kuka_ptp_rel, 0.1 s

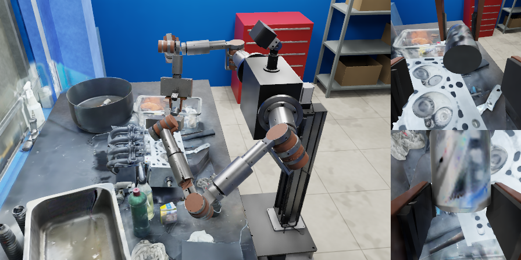R joints -3 77 36 -89 82 104 9, 379 -49 299, 8 33 -94, 97 -24 0, 39. L joints -144 -59 142 -107 -103 52 38, 409 54 314, -22 -91 -34, -97 24 1, 64. Camera 426 1314 1107, -8 -82 -56, -99 10 0

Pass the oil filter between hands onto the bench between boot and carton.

R: GRIP(0.0)
L: PTP_REL {A1 -0.01, A2 -0.55, A3 1.69, A4 -0.92, A5 2.45, A6 -2.20, A7 -2.23}
L: GRIP(63.7)
